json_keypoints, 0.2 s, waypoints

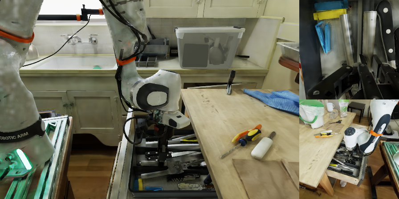R 441 -82 -138, -12 -20 -97, 27 93 -23, 17. Camera 266 -548 382, 24 86 -45, 96 -26 1
{"arm": {"points": [455.1, -57.5, -21.2, 435.9, -99.2, -133.7, 446.1, -64.4, -142.1]}}

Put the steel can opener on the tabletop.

{"arm": {"points": [454.9, -36.8, 13.7, 437.0, -91.8, -91.8, 442.4, -74.4, -100.0]}}
